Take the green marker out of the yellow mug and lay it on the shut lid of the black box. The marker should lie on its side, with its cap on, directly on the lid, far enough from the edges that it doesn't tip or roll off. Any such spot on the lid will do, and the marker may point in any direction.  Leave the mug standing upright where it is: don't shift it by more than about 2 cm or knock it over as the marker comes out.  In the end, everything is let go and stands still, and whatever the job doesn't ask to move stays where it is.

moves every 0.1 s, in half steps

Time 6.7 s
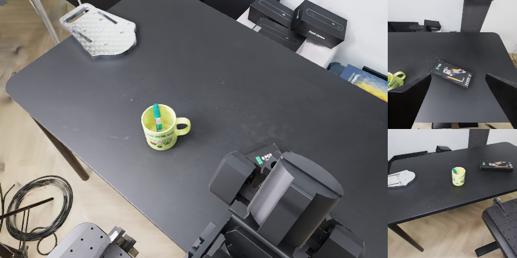C559 R537613288551565557575499433086

R492506509499496502491
R484512518497490501491
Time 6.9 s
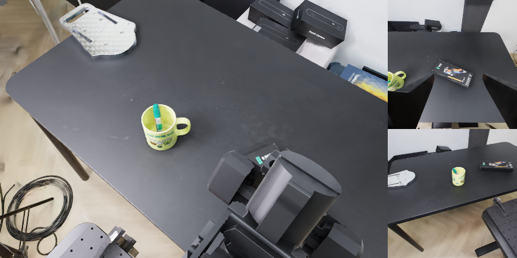C559 R536614289550565557576499435077

R464526541493478503492
R449538557491470503493
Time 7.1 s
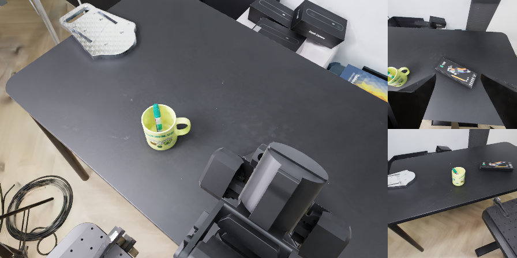C559 R532617293545567559581498441069

R427552579488458504490
R415560590488452504494
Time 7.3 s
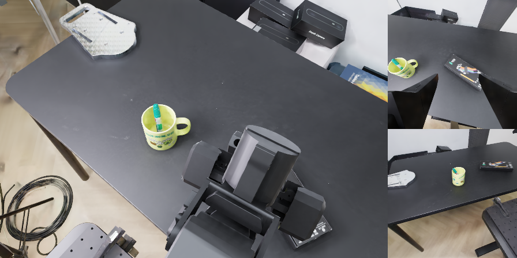C559 R524623302534570562589497454061

R410564599486452503489
R410564599486452503500
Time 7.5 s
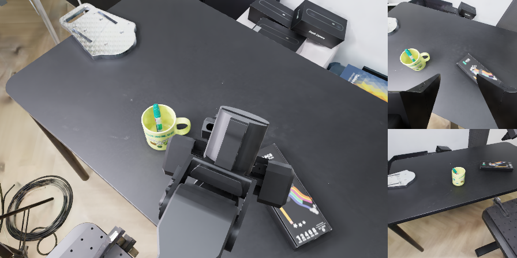C559 R517628309525573564594497466057

R410562599486454503488
R410562599486456503495
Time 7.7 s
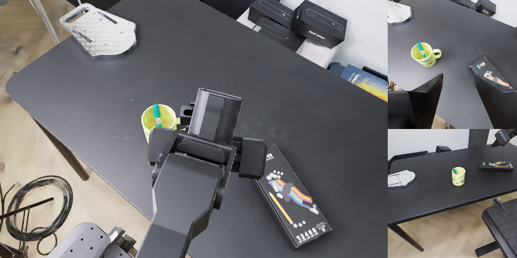C559 R506636321511577562599497486045

R410564599486458503488
R411566600488460504500
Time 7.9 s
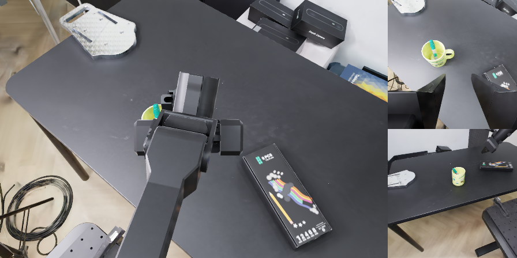C559 R496644331501581559600498501036

R419566593489466502488
R429564587492472502500
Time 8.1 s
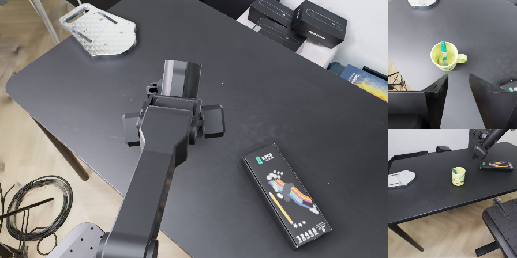C559 R488651340494583556599500512028

R447558571494480501500
R461552556496486500500
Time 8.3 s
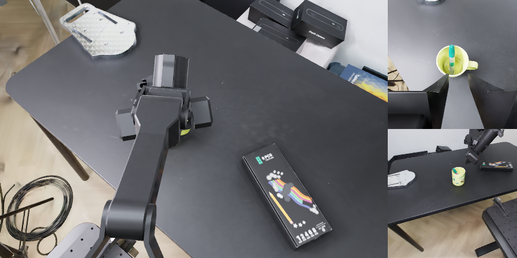C559 R483657346489584553598501518029

R482536536498494499500
R490524522
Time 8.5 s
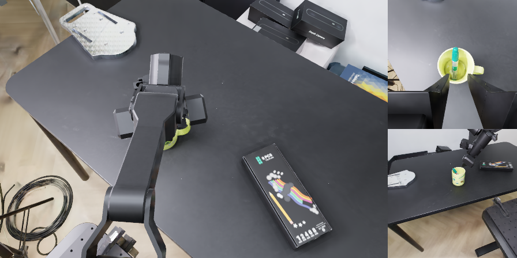C559 R481661349489584552598501521028

R496512509
R500502504
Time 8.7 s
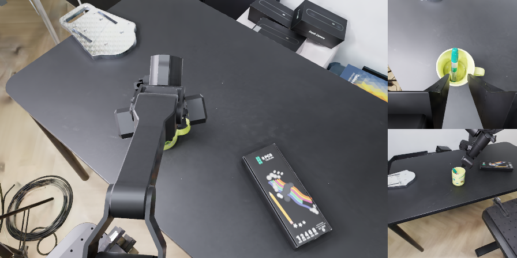C559 R481662350489584553598500521028

hold
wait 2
R497506508
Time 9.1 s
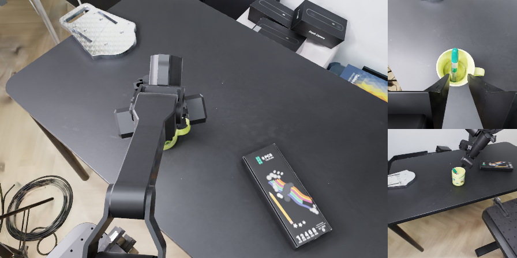C559 R481662350489584553598500521028

R496514514
R490528522497500501500
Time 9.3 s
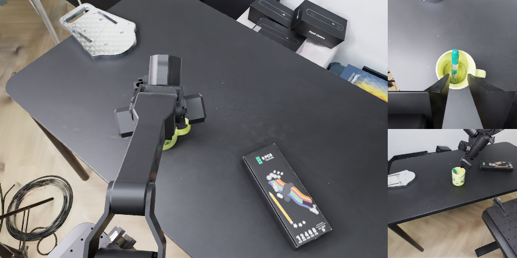C559 R480664352489584553598500521028

R488536530
R488538530
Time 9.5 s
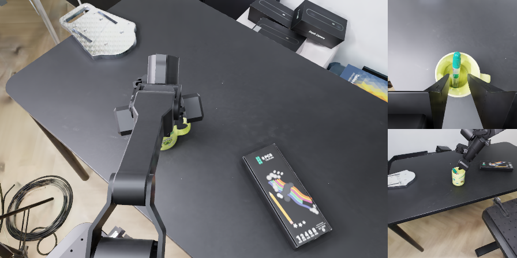C559 R479668355488585552598501521028

R491538525
R496534521
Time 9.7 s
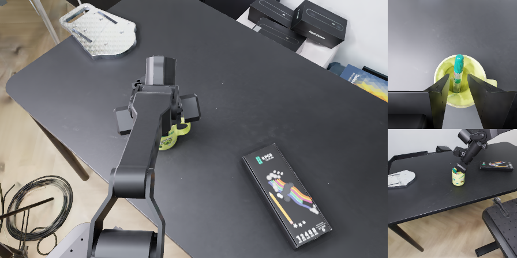C559 R478671357488585552598501521028

R497530519
R497524515
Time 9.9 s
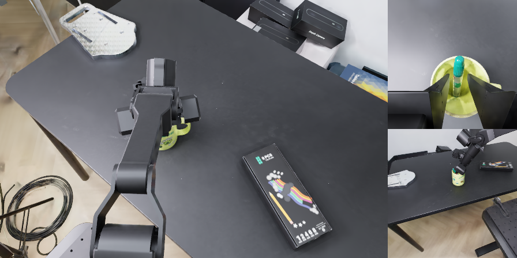C559 R478674359489585552598501521028

R496522514
R496514509
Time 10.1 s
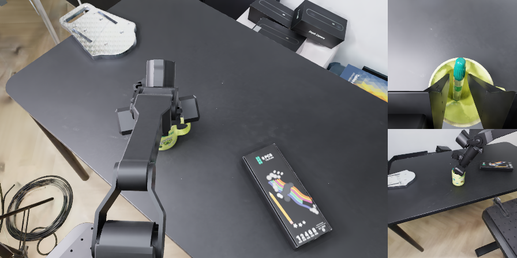C559 R477676360489585552598501521028

R498508506
R501504503499500502479
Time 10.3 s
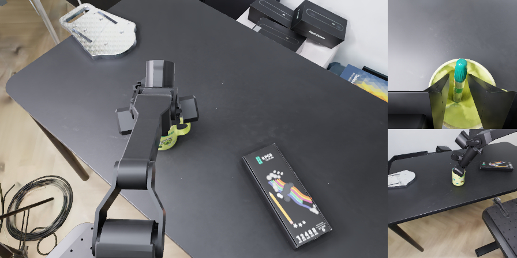C559 R477677360488585552598501521028

R500502500499500502479
R500500500500500500492
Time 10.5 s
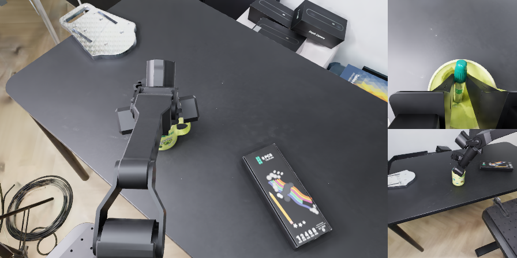C559 R477677361488585552598501521014

R501502498498500499495
R500500500500502500495
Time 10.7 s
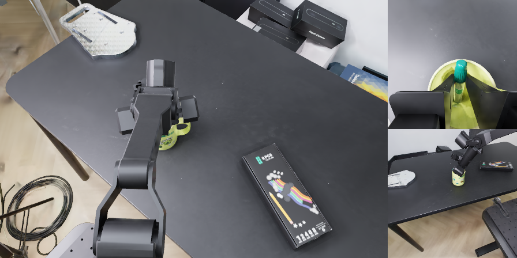C559 R477677361488585551598501521014

R500500500500500500495
hold
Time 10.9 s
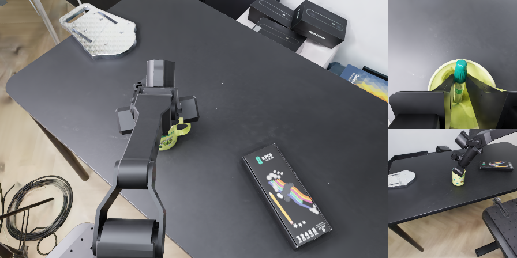C559 R477677361488585552598501520014

hold
hold
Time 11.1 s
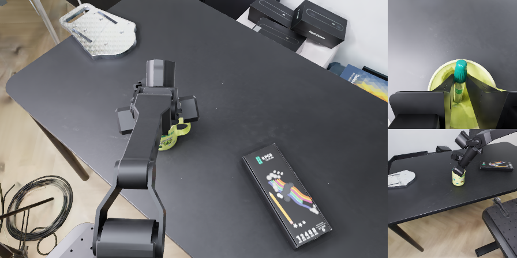C559 R477677361488585551598501520014

hold
R499492502
R498482506504500500490
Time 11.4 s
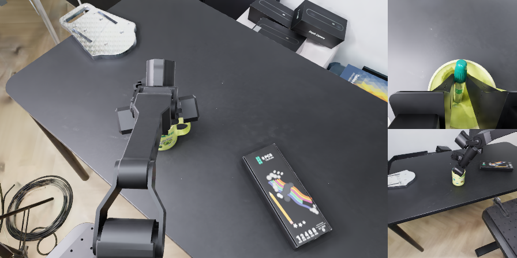C559 R477676361488585551598501520014

R497460512510500499490
R495444516513500499490
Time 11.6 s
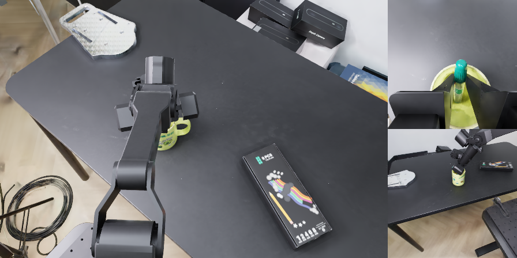C559 R477672362488583554598500521014

R491428521516498498490
R491422521517498499490
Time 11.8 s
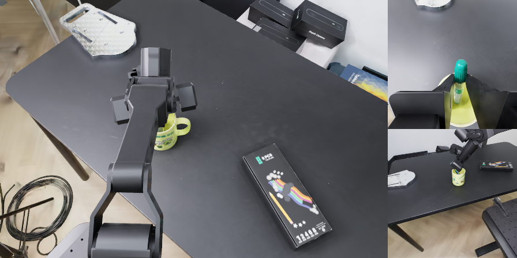C559 R476665364488580559598499521014

R491420521517498499490
R491418521517498499490
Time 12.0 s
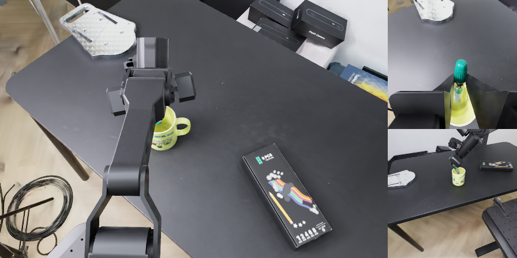C559 R475657366488577563598497522014

R508424503509498494490
R527428484499498487490
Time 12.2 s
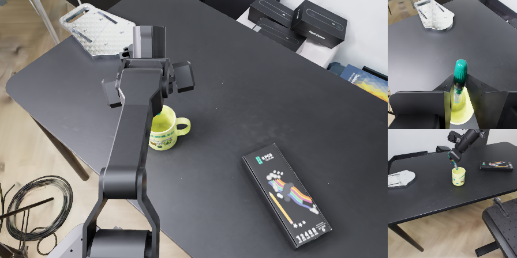C559 R476650366489575565597495523014

R559464457486496474490
R582498439480496465490
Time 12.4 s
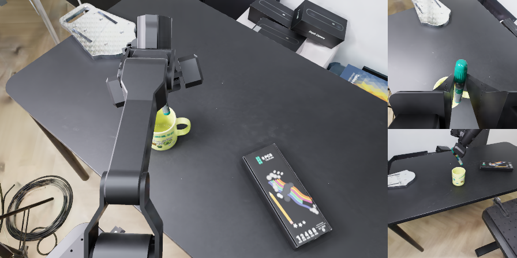C559 R482647362495579561596487525014

R594524428472494463490
R598532426467492462490
